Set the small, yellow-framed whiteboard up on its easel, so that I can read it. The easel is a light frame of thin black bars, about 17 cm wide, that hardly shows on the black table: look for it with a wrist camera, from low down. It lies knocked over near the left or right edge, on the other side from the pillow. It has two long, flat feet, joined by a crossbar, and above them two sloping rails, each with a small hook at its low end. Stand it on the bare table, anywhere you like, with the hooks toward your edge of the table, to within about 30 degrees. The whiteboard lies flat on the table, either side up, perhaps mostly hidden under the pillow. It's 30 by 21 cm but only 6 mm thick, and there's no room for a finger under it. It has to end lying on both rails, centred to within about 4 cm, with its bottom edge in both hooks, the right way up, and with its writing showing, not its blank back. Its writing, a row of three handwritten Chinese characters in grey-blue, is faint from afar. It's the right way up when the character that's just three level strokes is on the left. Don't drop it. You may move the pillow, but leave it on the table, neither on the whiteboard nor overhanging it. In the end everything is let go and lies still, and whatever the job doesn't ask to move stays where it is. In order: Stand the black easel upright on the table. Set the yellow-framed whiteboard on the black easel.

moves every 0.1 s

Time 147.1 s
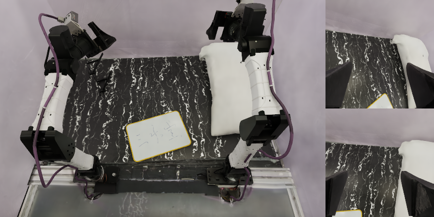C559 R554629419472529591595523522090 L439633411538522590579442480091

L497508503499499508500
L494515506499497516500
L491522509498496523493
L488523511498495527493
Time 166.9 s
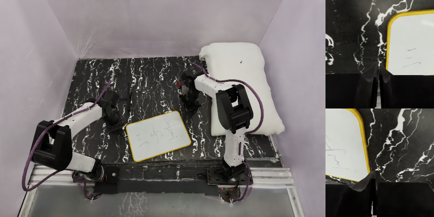C559 R527723369479597492593523528000 L443724347513599508594485529000

L500500482490498501500
L500500483491499501500
L499500486493499501500
L499500490495499501500
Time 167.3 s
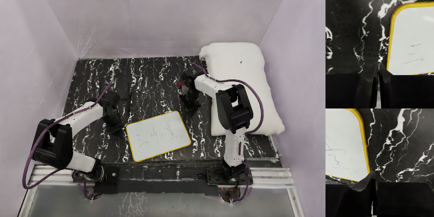C559 R527723369479597492593523528000 L443724344513599502594487531000

L499500494
L499500497
hold
hold
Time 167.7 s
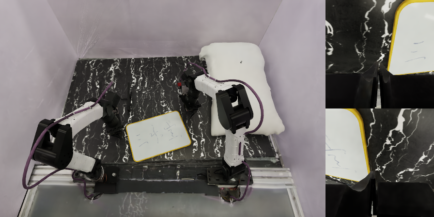C559 R527723369479597492593523528000 L443724342512599500594489532000

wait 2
R499508498 L502509500502501500500
R499515496 L504516499
R499518495501500499500 L505520498503501500500
R497516499 L502522497
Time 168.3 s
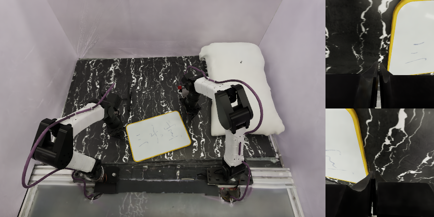C559 R528727366480597490593522528000 L444726341512599500594488531000

R496514504503500500500 L500521499
R497513507504501501500 L500518502
R498513506 L499518501
R499512505 L499516500
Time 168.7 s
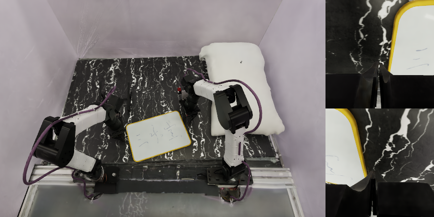C559 R527730366479597492593523528000 L445730341513599501594488531000

R499511506 L498515499
R499511506 L498515499
R499511505 L498515499
R499508504 L498512499
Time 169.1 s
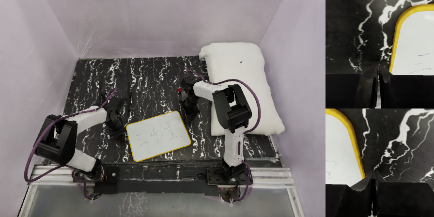C559 R527732367479597492593523528000 L445732342513599501594488531000

R500506503 L498510498
R500506502 L498507498
R500506502 L497507497
R500506502 L497507497
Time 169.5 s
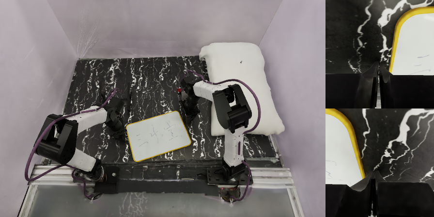C559 R527732367479597492593523528000 L445733342513599502594487531000

R500506502 L497507496
R500506502 L498506497
R500506502 L498504498
R500506502 L498504498
R497503501 L503502500
R494500500 L508500501
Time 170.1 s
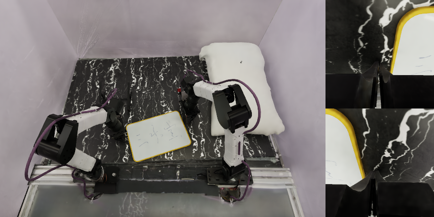C559 R527732367479597493593523528000 L445733342512599502594488531000

R489500498 L514499504501500499500
R483500496 L519499508501500498500
R477499496500499502500 L521497514503499495500
R477498498499500505500 L522495518505498492500
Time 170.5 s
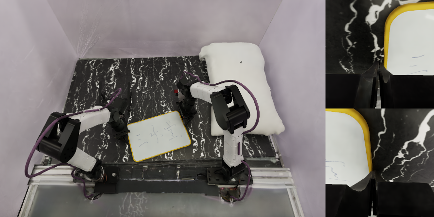C559 R523732365479598492593522529000 L448733342512599502595488530000

R478497500499501508500 L523493520507498489500
R475495500498501511500 L527491524508499487500
R469494498497501513500 L532489528510499484500
R464493496496501515500 L537487533512499482500
R465493496496501515500 L537487533512499482500
R465493496496501515500 L537487532512499482500
R465486496496501515500 L537487532512499482500
R464479496496502515500 L537487532512499482500
R464472495496502514500 L537487532512499482500
R464466496496503514500 L537487532512499482500
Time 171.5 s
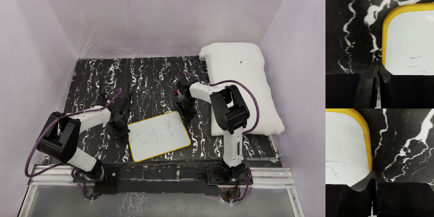C559 R523731364480598491594522528000 L449733342512599502594488531000

R463458496496503517500 L537487533512499482500
R463452496496503519500 L537487532512499482500
R462441494495504525500 L537487533512499482500
R461430493494504532500 L537487532512499482500
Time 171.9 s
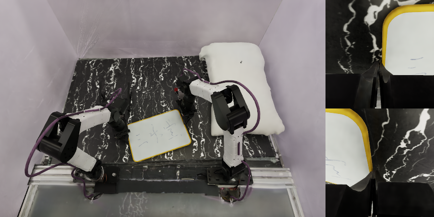C559 R523727364479597489594523526000 L449733342512599502594488531000

R461436494495504531514 L537487532512499482500
R460432493495503534507 L537487532512499482500
R461432491494502535506 L537487532512499482500
R458429489493501539509 L537487532512499482500
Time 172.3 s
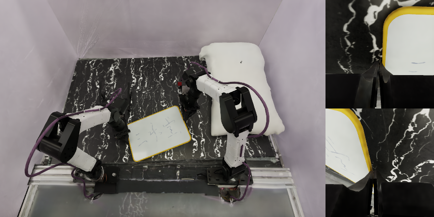C559 R522716364465593488591536519003 L449733342512599502594488531000

R461438490495500535513 L537487532512499482500
R461437490496499536511 L537487532512499482500
R457438487497497538517 L536487532512499482500
R455436486497497540516 L536487532512499482500
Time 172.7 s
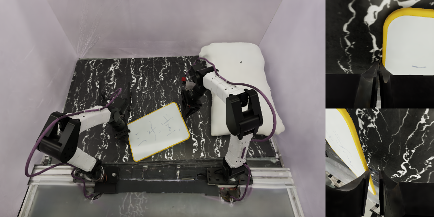C559 R521707364451587489585550515021 L449733342513599501594488531000

R448436485498496542520 L536487532512499482500
R449445484498495537511 L536487532512499482500
R446450483497495537508 L536487532512500482500
R441457482496494537500 L537487532512500482500
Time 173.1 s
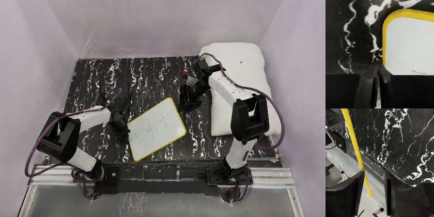C559 R516696364435575493574565516034 L448733342512599501594488531000

R440462481495494535500 L537487533512500482500
R442467480495493532500 L538487533512500481500
R451477481496492524500 L539487534513500481500
R457487481497491518500 L540487534513500481500
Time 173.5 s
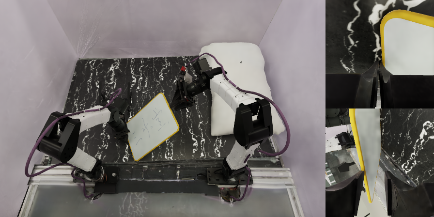C559 R506685363416555494553583514035 L448733342511599501594490532000

R464497482498492512500 L540487534513500480500
R470505485498494508500 L540487534513500480500
R475510487499495504500 L540487534513500480500
R478514489500496501500 L540487534513500480500
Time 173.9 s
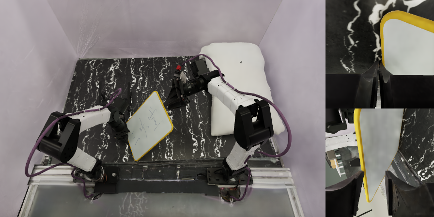C559 R499679360409541489539591514037 L448733342511599501594490532000

R480517490501497499500 L540487534513500480500
R482519491502498498500 L540487534513500480500
R483520492502499497500 L540487535513500480500
R486523493502499495500 L540487535513500480500
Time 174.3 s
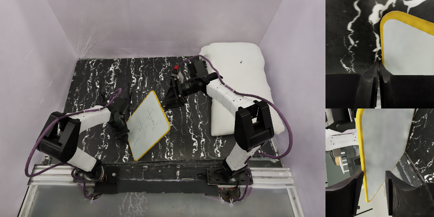C559 R496677359407535488533593514037 L448733341511599501594490532000

R489525494502499493500 L540487534513500480500
R491527495502500492500 L540487534513500480500
R492528496501500491500 L540487535513500480500
R493528496501500491500 L540487534513500480500
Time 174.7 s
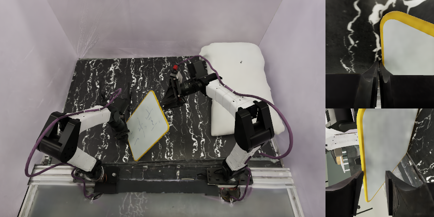C559 R495676359407534487532594515037 L448733341511599501594490532000

R493528496502500491500 L540487534513500480500
R493528496502500491500 L540487534513500480500
R493528496502500491500 L540487535513500480500
R496520497501500493500 L533489529511500484500
R498512499501500496500 L527491524509500487500
R500505501501500498500 L520493518507501490500
R502497502501500499500 L514496513505501493500
R503496503 L508498508503501496500
R504495503 L501500502501501499500
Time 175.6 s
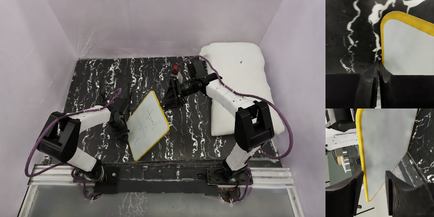C559 R496676359407534487533594512037 L448733342511599501594489532000

R503495504 L502500502
R502494506504500501500 L502500502
R500494506505500501500 L502500502
R500493507505500502500 L502500503
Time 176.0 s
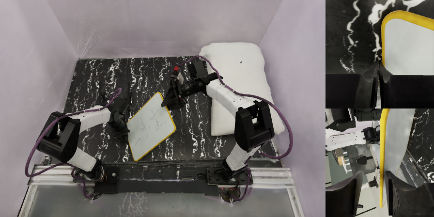C559 R497677358408536487534593511037 L448733342511599501594489532000

R497497504507500495500 L502500502
R494501503508500489500 L502500502
R492504501509501482495 L502500502
R490508497509501479495 L501500502
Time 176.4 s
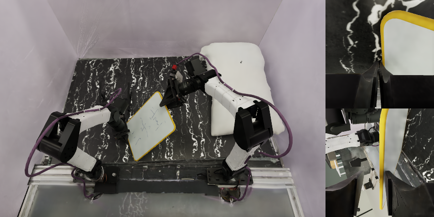C559 R495677359412546489544589515035 L448733342511599501594489532000

R492512496508501478493 L501500502
R495513497507502480500 L501500502
R497512499506502482500 L501500501
R497510499505502483500
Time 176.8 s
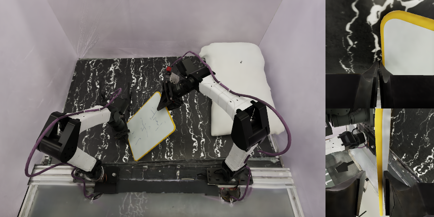C559 R493681357422563493561577518030 L448733342511599501594489531000

R496508499505502484500
R495506499506501485500
R496504500505501489500
R497501501504501493500
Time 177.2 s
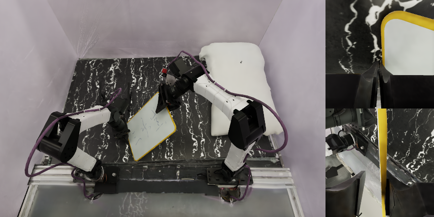C559 R492684356432573495571567520030 L448733342512599501594488531000

R498499503503501497500
R498497504502501499469
R496495503502500500469
R495494503502500501481
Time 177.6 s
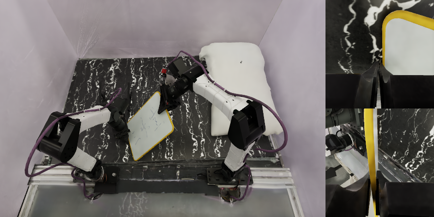C559 R492683355433574495572566521006 L449733342512599502594488531000

R498498504502501499494
R498498504502501500494
R499499504501501500494
R499499504
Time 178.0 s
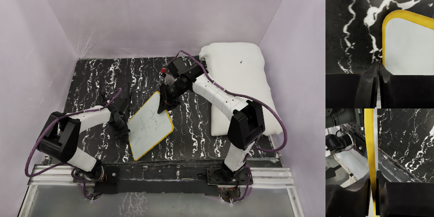C559 R492683355434575495572566521006 L449733342513599502594487531000

R499499504
R500499503
R500500502
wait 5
L492486497
L486473495
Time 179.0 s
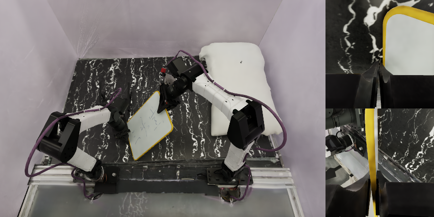C559 R491683356433574496572566521006 L448733342512599501594488531000

L485468494
L484457498504501501514
L485452502506502502507
R501501498 L483448502508502503506
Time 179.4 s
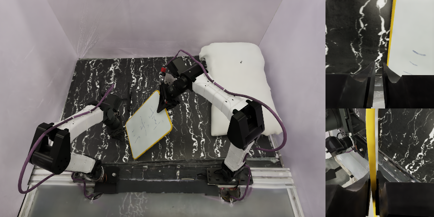C559 R491683357433574497572566521006 L445722341513599505594486531007

R501500498 L486460502506502502500
R501501498 L481462502510503505509
R501501499 L478462503513503507509
R501500499 L478462505515503507506
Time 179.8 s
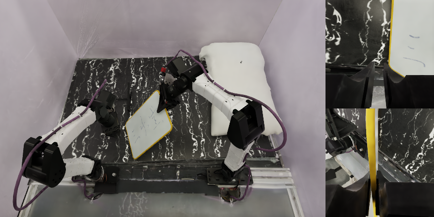C559 R491683357433574497572566521006 L441712341511599513595485528013

R501487499 L475453510521503508509
R501473498 L472450511523504509509
R492461499501500502494 L468445513526504510516
R483454498502500506495 L466441514528504511510
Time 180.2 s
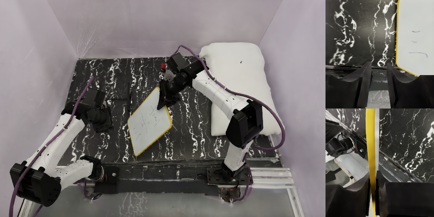C559 R491678359435576500574564521006 L435699343508594534596484521028

R468458499502499512495 L468445512526504511516
R457465499503498516495 L471450511523504511509
R451472501503498518495 L474456510520504510506
R448475510505498522495 L474455511520504510509
